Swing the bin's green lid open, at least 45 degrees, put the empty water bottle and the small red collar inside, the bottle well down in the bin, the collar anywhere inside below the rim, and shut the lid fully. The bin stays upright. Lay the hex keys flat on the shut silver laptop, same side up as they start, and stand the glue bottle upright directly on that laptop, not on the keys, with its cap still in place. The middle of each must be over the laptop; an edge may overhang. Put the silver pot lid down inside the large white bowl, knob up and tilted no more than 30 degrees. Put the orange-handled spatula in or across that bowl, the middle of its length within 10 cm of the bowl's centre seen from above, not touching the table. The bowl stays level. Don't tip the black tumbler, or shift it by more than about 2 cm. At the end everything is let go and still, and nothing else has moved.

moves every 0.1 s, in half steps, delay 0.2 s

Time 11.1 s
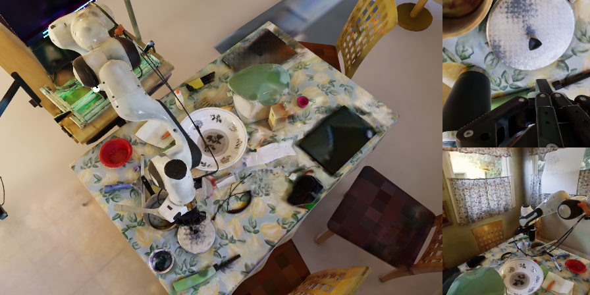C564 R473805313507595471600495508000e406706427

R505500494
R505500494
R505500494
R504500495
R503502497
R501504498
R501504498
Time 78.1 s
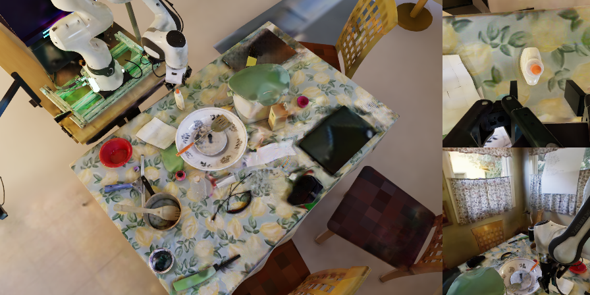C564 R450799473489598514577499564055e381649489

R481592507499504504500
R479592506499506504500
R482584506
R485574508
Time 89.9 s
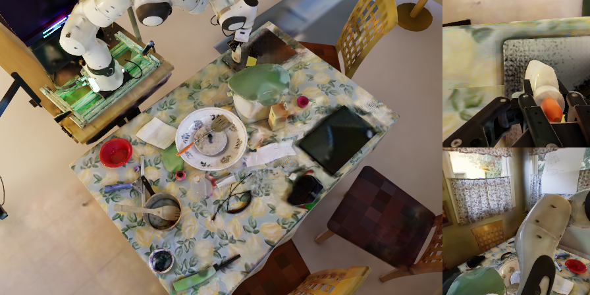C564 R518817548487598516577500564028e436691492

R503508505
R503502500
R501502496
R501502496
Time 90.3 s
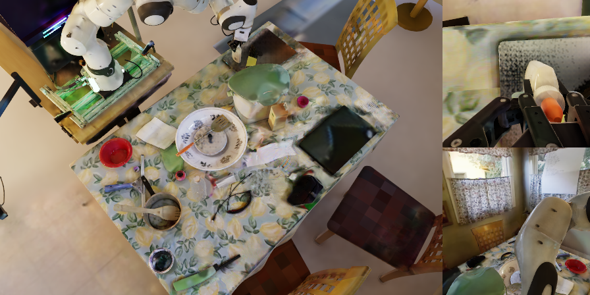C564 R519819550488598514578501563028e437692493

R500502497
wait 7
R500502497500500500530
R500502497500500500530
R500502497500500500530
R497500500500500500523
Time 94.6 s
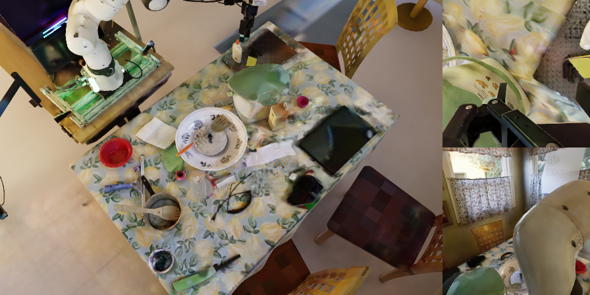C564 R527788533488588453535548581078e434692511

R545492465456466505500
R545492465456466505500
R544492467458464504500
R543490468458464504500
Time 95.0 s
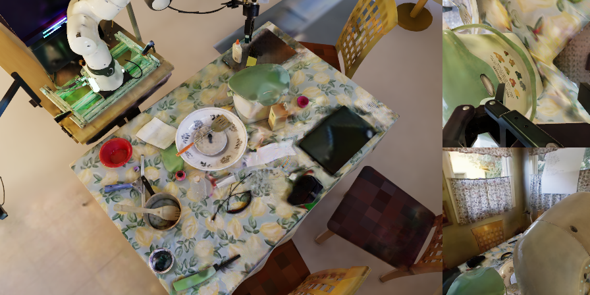C564 R531788527495577436519564575080e435697516

R540488468456464505500
R536488467456464505500
R525490477466474503500
R522492480469476503500
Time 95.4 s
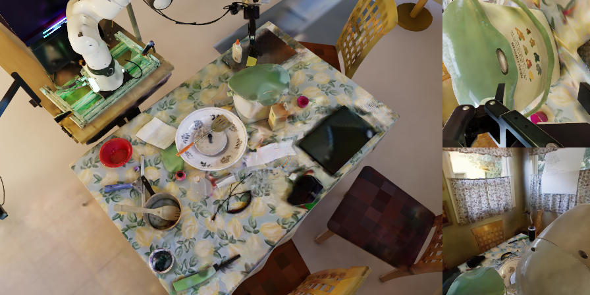C564 R536787522506563423505577564080e435700520

R524490481472476502500
R525490482472474502500
R522492490479480500500
R521494491479480500500
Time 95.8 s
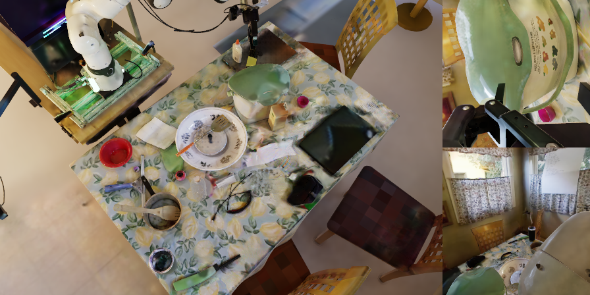C564 R538787518513552416496585552080e435700522

R522492492479478500500
R525492492477476499500
R523492491479476500500
R519492496484482500500
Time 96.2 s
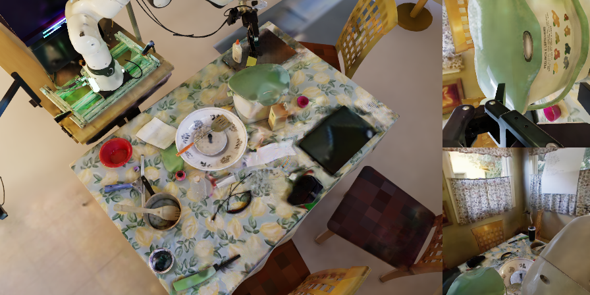C564 R540786516518546413492589545080e434701523

R516490500488486498500
R515488504491490498500
R514488509494490498500
R514488509496492499500
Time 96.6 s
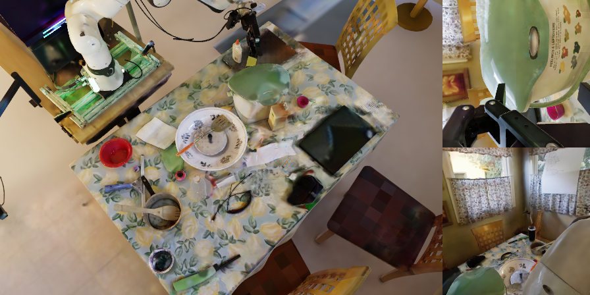C564 R541787514523540411488592538080e434701523

R514488509496492499500
R510490506496494499500
R506492505
R503496503
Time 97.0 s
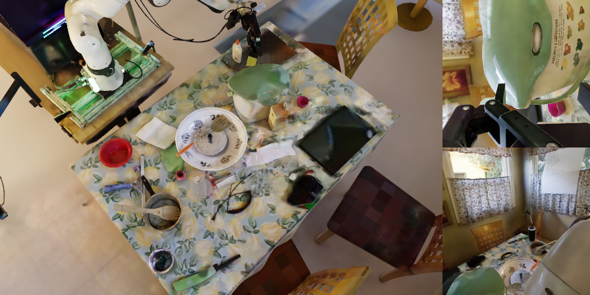C564 R542786514525538411487592536080e434701524

hold
hold
hold
hold
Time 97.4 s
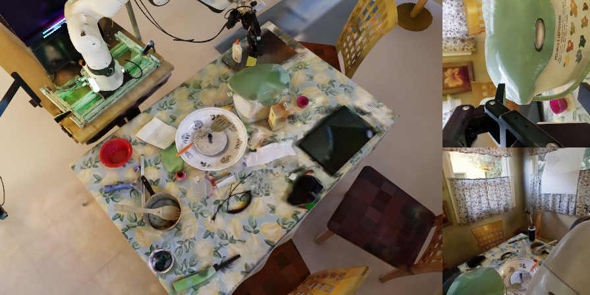C564 R543785515527537411487593535080e434700524

hold
R498512475
R494524451501498498500
R497534426
R495538412503498497500
R500536413
R506534421
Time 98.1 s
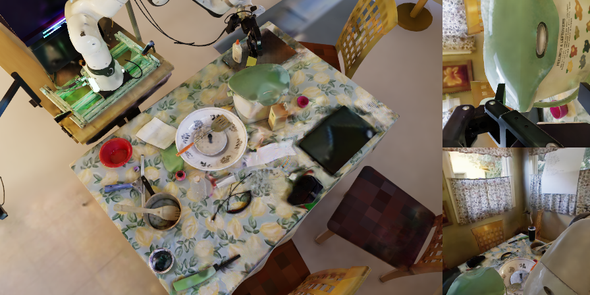C564 R543789509528536411486593534080e434699522

R508524441
R508518460
R504500480
R502488494
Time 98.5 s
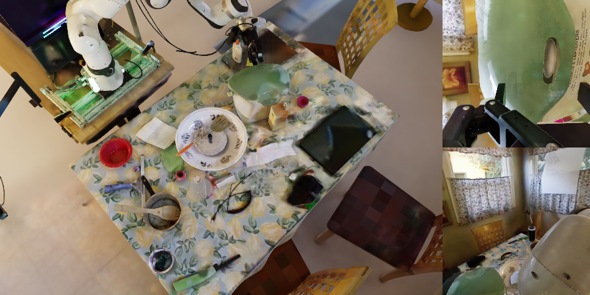C564 R544793496529537411485593534080e435698518

R502476501
R500472503
R497470503
R496472505504502498500
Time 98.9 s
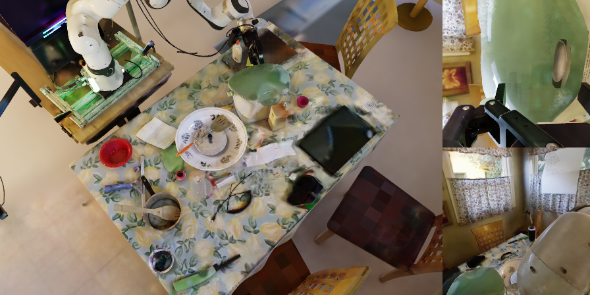C564 R545791494529537412485593534080e435697517

R493470505
R493466505506502502500
R493460505507502504500
R495456503509502502500
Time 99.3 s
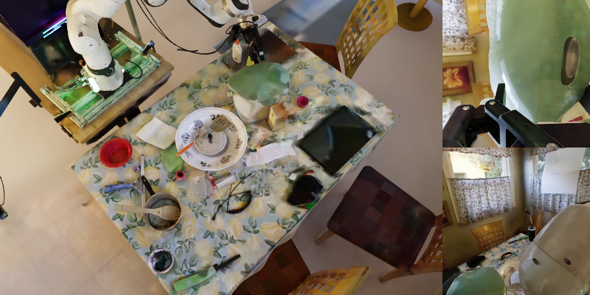C564 R545787495530537412486593534080e434694516

R494448500510504503500
R493444499512504505500
R495434493515504504500
R496424489515504504500
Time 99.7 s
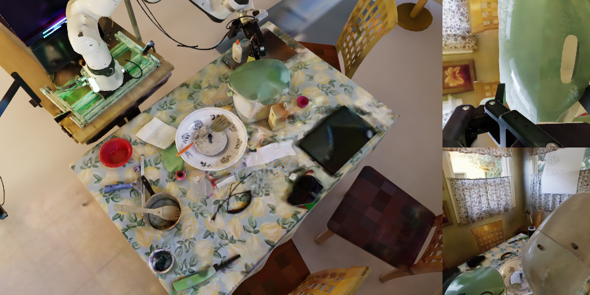C564 R545781495530538412486593535080e432690515

R497418482515504504500
R498416477516502506500
R499418473516502506500
R500420469516502506500
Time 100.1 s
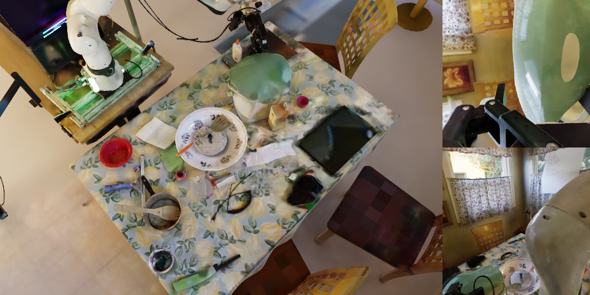C564 R546768494529542414485591539080e428683512

R501424464516502506500
R503426463516504506500
R505430457516504506500
R507434454516502506500
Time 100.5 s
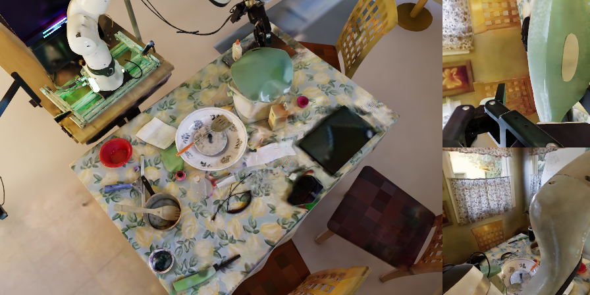C564 R548754489528547416483588544080e424676508

R513438451516502506500
R518440447516502506500
R521444444516502506500
R528446442516502506500
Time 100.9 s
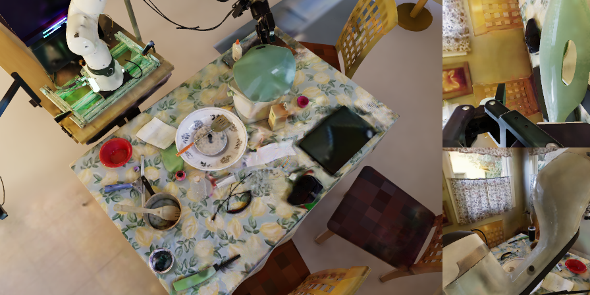C564 R549743480527552419481586548080e421671503

R530450439515502504500
R533454436516502503500
R536460433516502503500
R538464430517504504500
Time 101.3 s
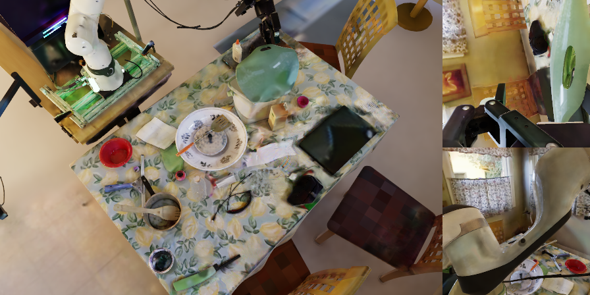C564 R551734470526556421480583552080e419669499

R539470429517504504500
R544474427517502504500
R550484425516502503500
R553492422516502503500
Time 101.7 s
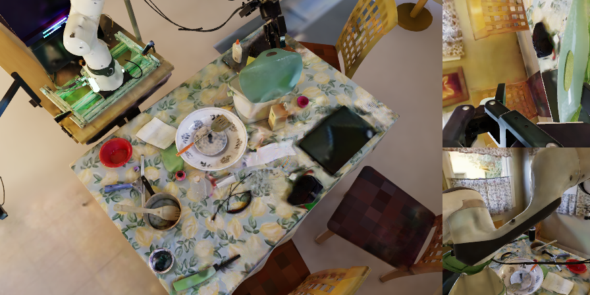C564 R554727458524561424478579557080e420669494

R540486468513502503500
R525474513510502501500
R513470553508502499500
R501470567507502501500
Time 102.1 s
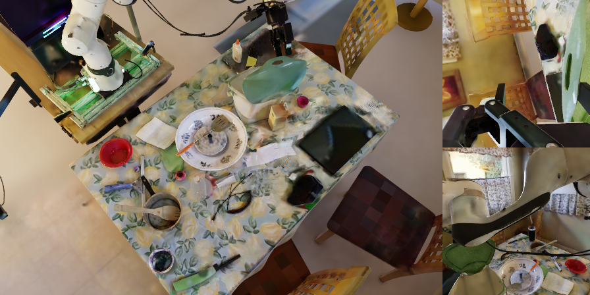C564 R557723448524564427477577560080e422671490

R494476560506504502500
R491484539506506502500
R490490531506506502500
R489494525506506502500
